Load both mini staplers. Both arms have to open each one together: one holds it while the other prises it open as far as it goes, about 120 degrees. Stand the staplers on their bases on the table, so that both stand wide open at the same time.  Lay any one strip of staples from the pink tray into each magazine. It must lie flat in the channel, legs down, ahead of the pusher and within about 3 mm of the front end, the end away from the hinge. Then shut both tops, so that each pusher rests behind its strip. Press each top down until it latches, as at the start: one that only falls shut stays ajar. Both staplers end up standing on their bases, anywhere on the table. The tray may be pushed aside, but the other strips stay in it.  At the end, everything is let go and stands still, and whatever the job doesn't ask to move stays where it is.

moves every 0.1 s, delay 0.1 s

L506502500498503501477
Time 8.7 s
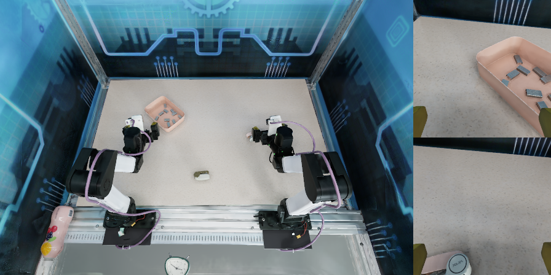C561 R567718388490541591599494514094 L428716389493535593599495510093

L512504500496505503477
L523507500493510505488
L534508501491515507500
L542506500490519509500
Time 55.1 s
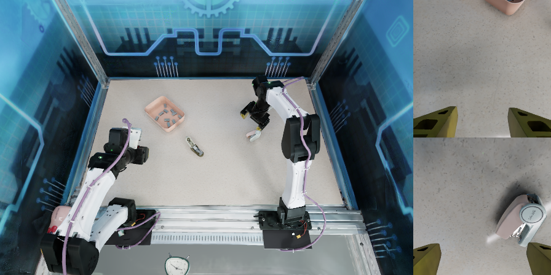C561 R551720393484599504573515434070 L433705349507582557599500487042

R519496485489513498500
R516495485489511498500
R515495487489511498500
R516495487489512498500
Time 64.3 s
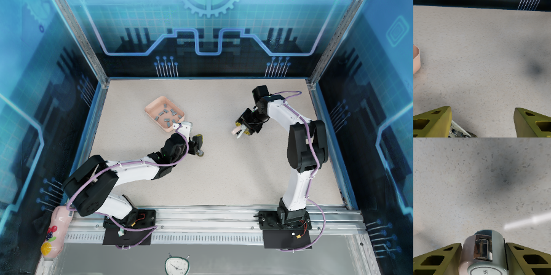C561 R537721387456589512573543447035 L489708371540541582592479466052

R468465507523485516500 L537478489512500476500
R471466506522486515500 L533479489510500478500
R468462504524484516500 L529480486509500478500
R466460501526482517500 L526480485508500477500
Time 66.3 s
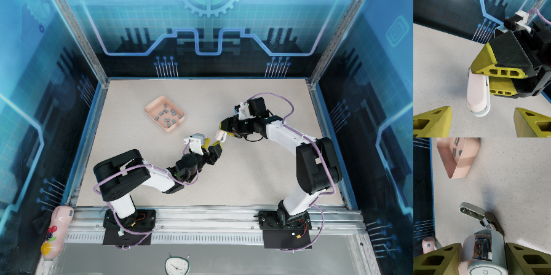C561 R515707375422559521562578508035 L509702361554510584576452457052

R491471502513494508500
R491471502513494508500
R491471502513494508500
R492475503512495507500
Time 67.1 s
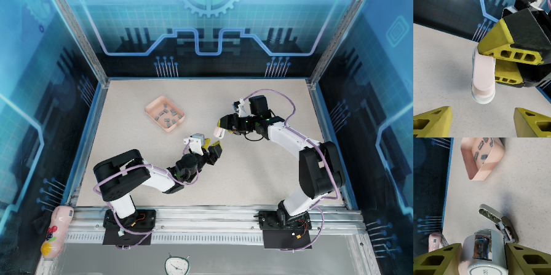C561 R513699376417551523555581521035 L509702361554510584576452457052

R500502501
R501503501
R501503501
R501503500
R501503500
R501503500
R501503500
R501502500
R501503500 L505502506501500502500
R501502500 L509504512502500503500
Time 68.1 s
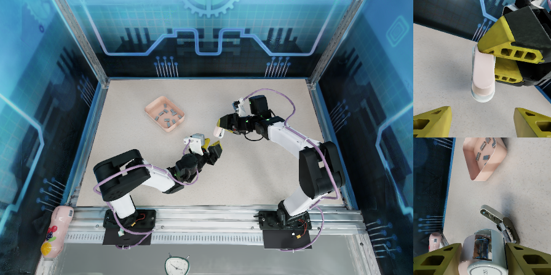C561 R513699376417550523555581522035 L509702361554511583576452457052

R501502500 L509502512502500502500
R501502500 L512492514504501500500
R501502501 L512485516505501498500
L513485517504501498500
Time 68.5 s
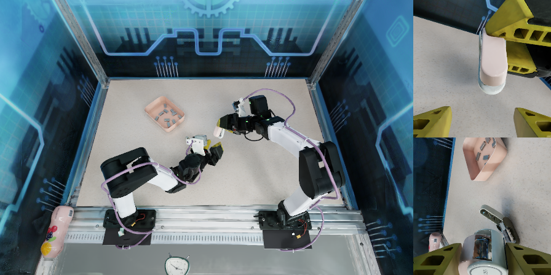C561 R513699376417550523555581522035 L510707362553514584578454458052

L512487515504501498500
L511487513504501498500
L510489513504501499500
L510489513504501499500
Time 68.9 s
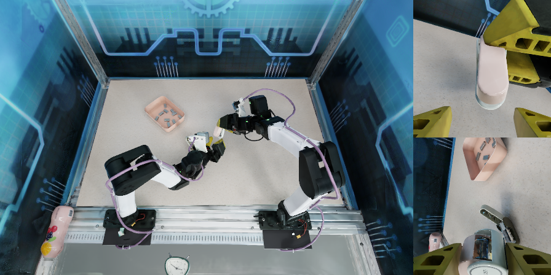C561 R513699376417550523555581522035 L512706365553513584578454458052

L511488514504501499500
L509487511503501499500
L508487508503502499500
L506489506503502499500
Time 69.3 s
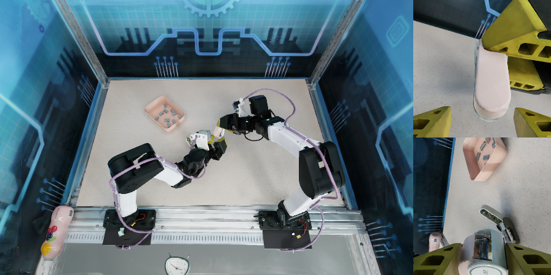C561 R513699376417550523555581522035 L513706367553513584578454458052

L505490506503501499500
L505490506503501499500
L504490506503501499500
L504491505
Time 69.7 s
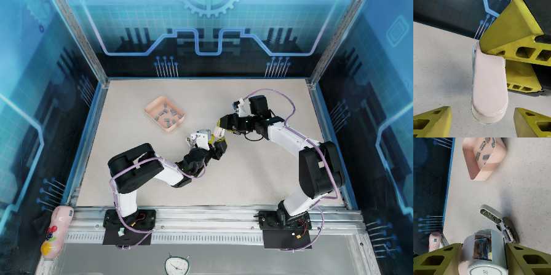C561 R513699376417550522555581522035 L514705368553512584578454457052

L503494503
L502496501
L501498501
hold
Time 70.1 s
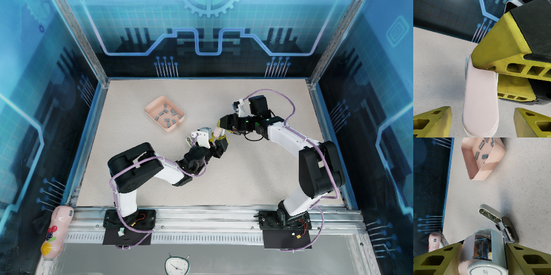C561 R513699376417551522555581521035 L515704369554510584577455456052

hold
hold
hold
L500499500500500500460
L500499500500500500460
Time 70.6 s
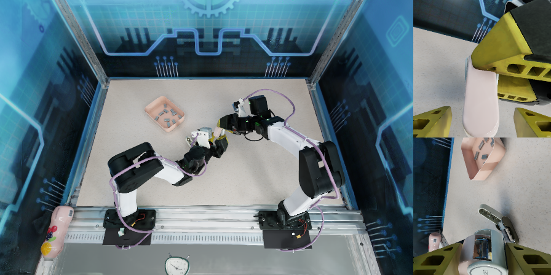C561 R513699376417551522555581521035 L515704369554510584577455456043

L500499500500500500467
L500499500500500500474
L500499500500500500474
L500499500500500500474
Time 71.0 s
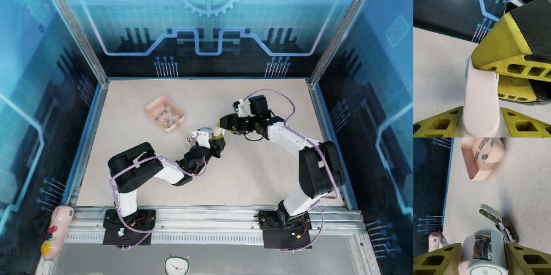C561 R513699376417551522555581521035 L515704369554510584577455456027

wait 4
R499499500500500500520
R499499500500500500520
R500499500500500500513
hold
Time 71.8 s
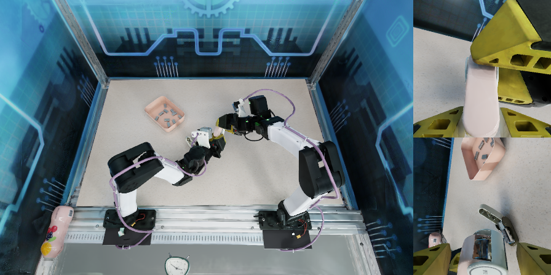C561 R513699376417551522555581521054 L515704369554510584577455456027

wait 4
R508495498
R517490495
R523482488502502500500 L498498498503501503490
R528473481504504502500 L497497496506501507490
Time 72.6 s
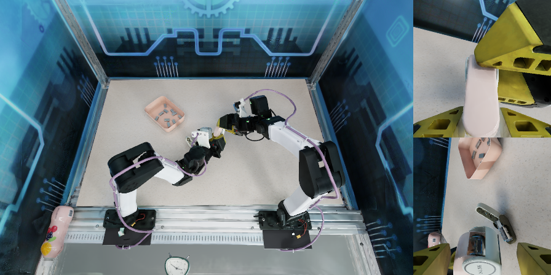C561 R515700376418553522556580519054 L515704369554511584578455456027

R519468473506506504500 L494495493511503512490
R511476468505507504500 L492493491515504516490
R504489468502510504500 L489491488518505519490
R501494474501512504500 L488487487520505519490
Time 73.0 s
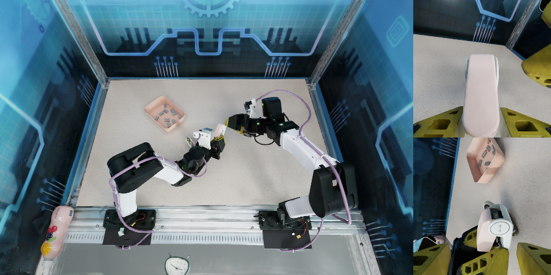C561 R522691369418549531556581520054 L514705368555511583581469450027

R498492476502513506500 L488483487522506519490
R498488480504514507500 L488482487522506518490
R498487482504515508500 L488482487522506518490
R498488483504516509500 L488483487522506518490
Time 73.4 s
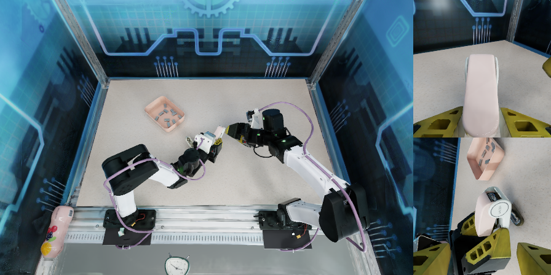C561 R521690360421547539555582514054 L512703365558509581582496442027

R498489484503516509500 L488483487523506519490
R498491485502517510500 L488484487523506519490
R498491486502517511500 L488484486522506519490
R499492487501517512500 L488484486522506519490
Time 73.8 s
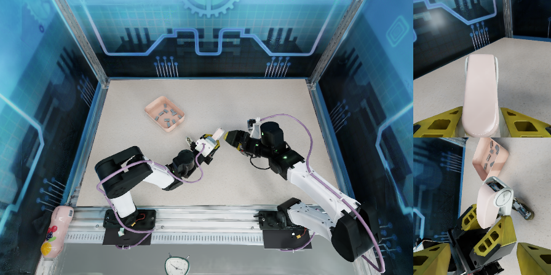C561 R519688353423542548552585509054 L509701362561507579576524439027

R499492488501516513500 L489485486522506519490
R499492489500516513500 L489488486522506519490
R498492490500516514500 L488491486521506520490
R498493491500516515500 L488492485521506521490
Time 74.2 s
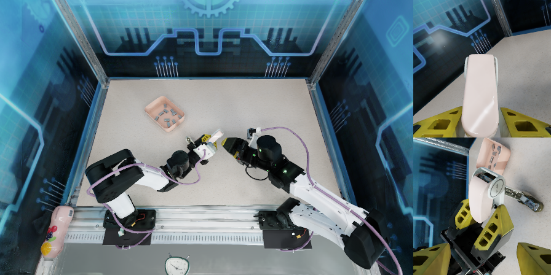C561 R516688346425537555546589502054 L507697360565504576565550442027

R498494492499515516500 L488491485520506521490
R498493493499515517500 L489495485519506522490
R497492494499514518500 L489501486518506523490
R496491495499514519500 L489505486518506524490
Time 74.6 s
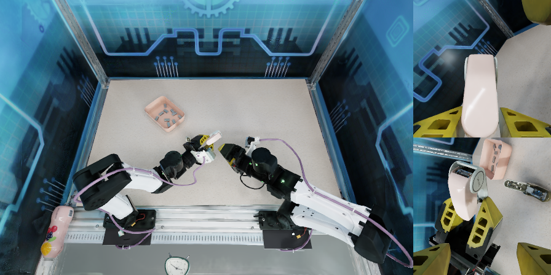C561 R513689341427533560538592495054 L504691357568500573551572452027

R496491495499513520500 L489507486517506525490
R496491496498512520500 L489506485517506525490
R499493500499510516500 L491507488512504519490
R499495501499509515500 L492510488511504518490
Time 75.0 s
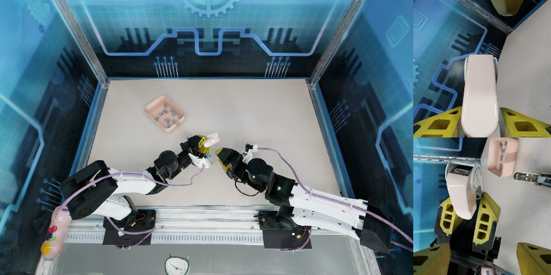C561 R509688337428526564525596490054 L501689354571501570533588465027

R498495500499507514500 L492513489510504518490
R497497497498506514500 L491512489509504517490
R499496498499505512500 L493510492506503512490
R500496498499504512500 L493510492506503511490
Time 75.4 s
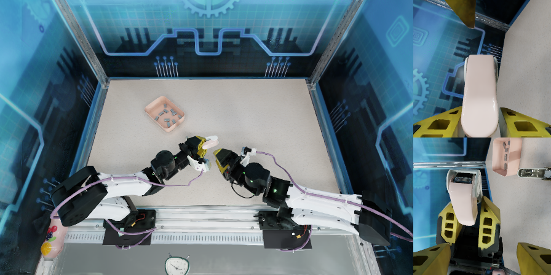C561 R507688336429521567517598487054 L500688352573503568518595475027

R499497498499504512500 L493512491506502512490
R498499497499503511500 L492510491506502512490
R499499497499503511500 L493508491506502511490
R500498498499503510500 L494510492505502510490
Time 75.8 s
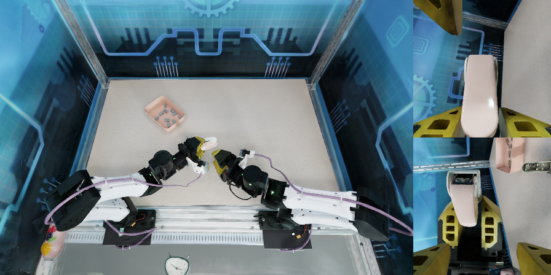C561 R506688336428518567511598485054 L499687351574505567509598482027

R502497499500503509500 L495512493502502508490
R503497499500502507500 L496512494500502505490
R505498499500502506500 L496511495499501503490
R505499499500502505500 L497510496
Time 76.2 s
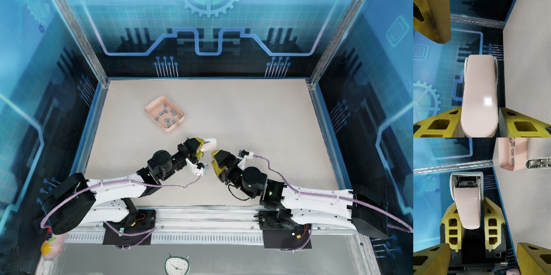C561 R505688335428516568507599484054 L498688350575507566503599486027

R505500499500502505500 L497510496
R505500499501502505500 L496510496
R504499499501501504500 L497508496
R502495499501501504500 L498503497
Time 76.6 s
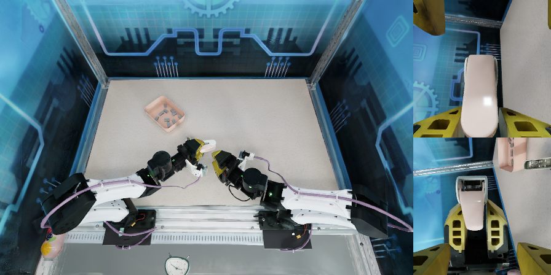C561 R505689335429515568505599484054 L498690349575509566501599485027

R501494500501500503500 L500498499
R501496500 L500497499
hold
hold
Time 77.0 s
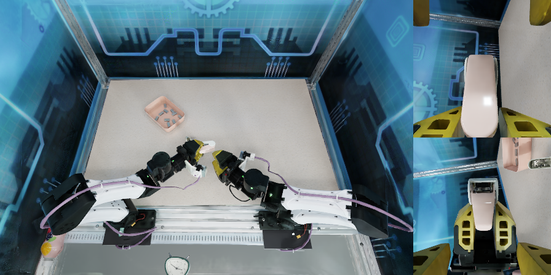C561 R506687335429512569502599485054 L497690349574509566501599485027

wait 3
R494502506
R489502511
R489502511
R486497511500498500500
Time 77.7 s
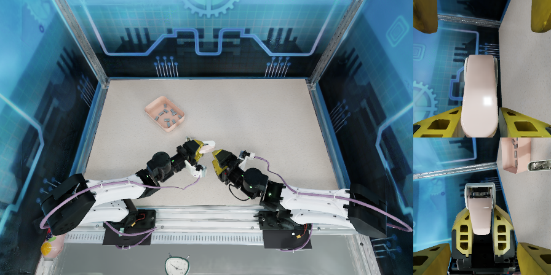C561 R505690337429514570503599484054 L497690349575509566501599485027

R484489510501497502500
R482487511502498503500
R482487510502498503500
R484487508502498503500
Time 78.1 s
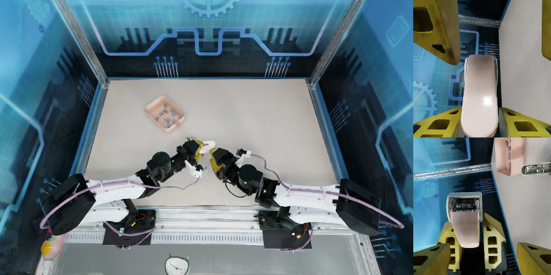C561 R503692340429516569505598483054 L497690349575509566501599485027

R486486509502498503500
R486486509503498503500
R486488509502499502500
R487489508502499501500
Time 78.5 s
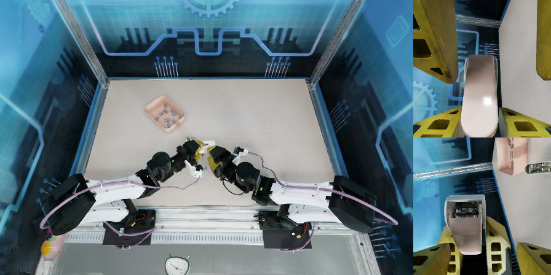C561 R501692341429515569504598483054 L497690349575509566501599485027

R489489506502499502500
R491489505503499502500
R492490504
R492491504
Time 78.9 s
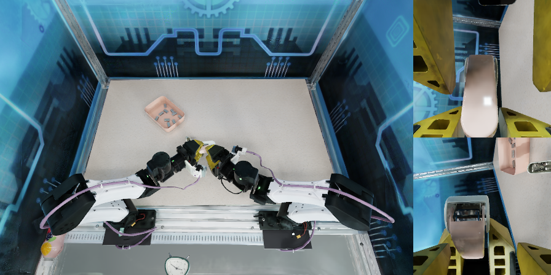C561 R499691342429515569504598483054 L497690349575509566501599485027

R493492504
R494493503
R496494502
R498496501
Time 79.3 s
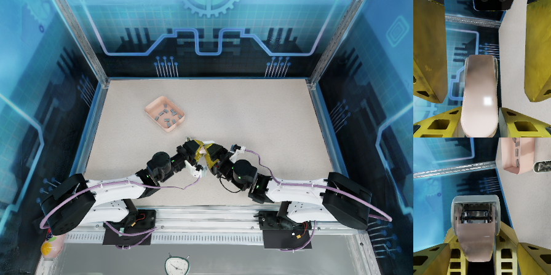C561 R498689343428513569503599484054 L497690349575509566501599485027

hold
hold
hold
hold
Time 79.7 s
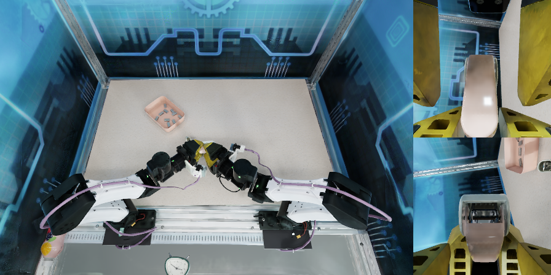C561 R498689343428512568503599485054 L497690349575509566501599485027

R500501500499500499495
R500501500499500499495
R500502500499500499490
R501504499499500499490
R501504499499500499490
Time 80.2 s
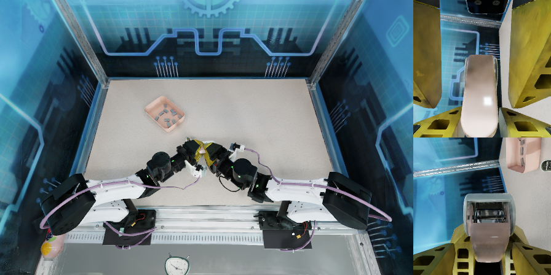C561 R497688343428511568502599486044 L497690349575509566501599485027

R501504499499500499490
R501504499499500499490
R501504499499500499490
R501503499499500499490
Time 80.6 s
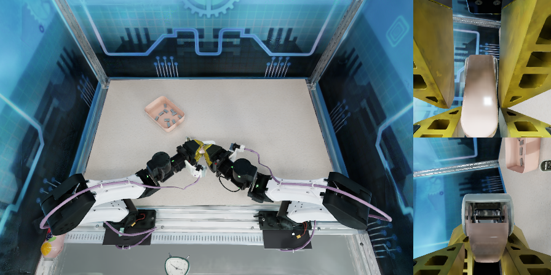C561 R497688343428512568503599485029 L497690349575509566501599485027

R501502500499500500490
R501501500500500500490
R501501500500500500490
R501500500500500500495
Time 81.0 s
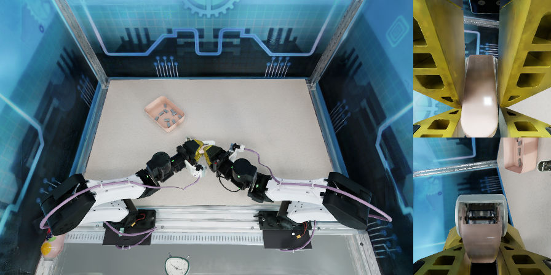C561 R497689343428513568503599485022 L497690349575509566502599485027

R501501500500500500495
R501501500500500500495
R501501500500500500505
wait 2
R501500497500498500500 L501500499500502500490
R501499495500497501500 L500500498500504500490
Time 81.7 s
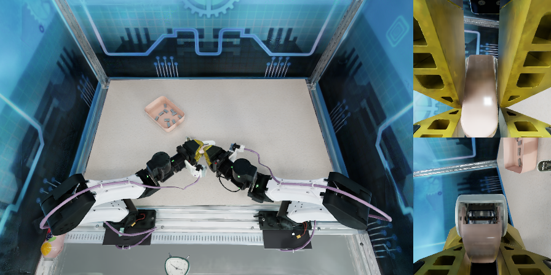C561 R497689343428513568503599485022 L497690349575509566502599485027

R501498492500495501500 L501499496501507500490
R501497490500494501500 L501498495501508500490
R501497489500493501500 L501497494501509500490
R501497489500493501500 L501498494501509500490
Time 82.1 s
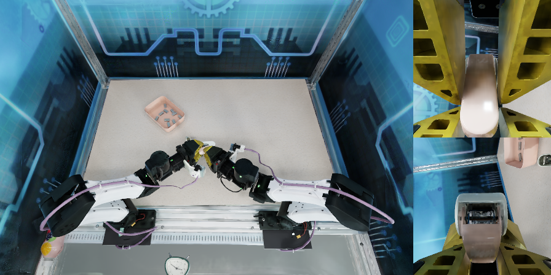C561 R497688342425512565503599485022 L497689348578508562502599485027

R501497488500492501500 L501498493501510500490
R501497487500491501500 L501498493501510500490
R501496484500489501500 L501497492501512500490
R501496482500488502500 L501496490502514499490
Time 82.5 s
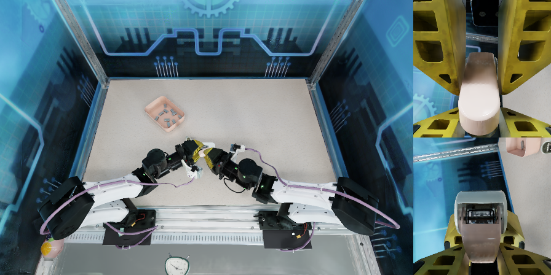C561 R498687339420511559503599485022 L497688347583506555502599485027

R501495479501486502500 L502496488502517499490
R502494478501484502500 L502495487502518499490
R502493477501483502500 L503494487502520498490
R502493476501483502500 L503494487503520498490
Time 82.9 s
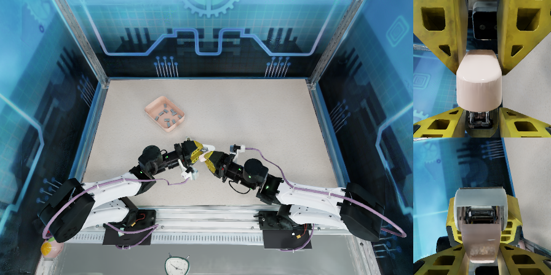C561 R498685333412509546502599485022 L497687343591504541502599485027

R503494476501484502500 L504494487503521498490
R503493477500484502500 L505493487503520499490
R504493479501484502500 L506492488503520499490
R504492479501484502500 L506492488503520499490
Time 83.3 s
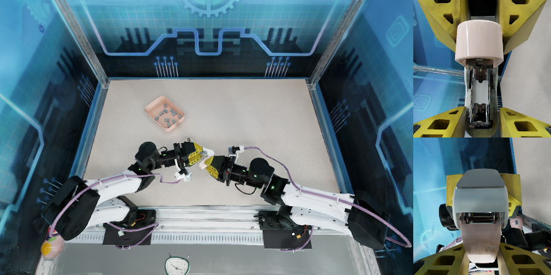C561 R499683326405507530503599486022 L498685339597501523503599486027

R504493479500484502500 L506492488503521499490
R504493478500484502500 L506492486503522498490
R504493477500483502500 L506492485503522498490
R504493477500483502500 L506492484503522498490
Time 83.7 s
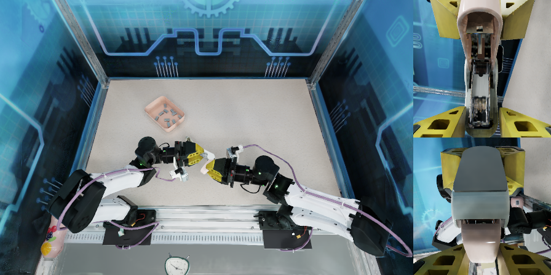C561 R500680320401505514503599487022 L499683336600498505503599487027

R503493477500483502500 L505491484503522498490
R503493479500484502500 L505492485503521498490
R502494483500488502500 L504493488502517499490
R502494487500490501500 L503493490502515499490
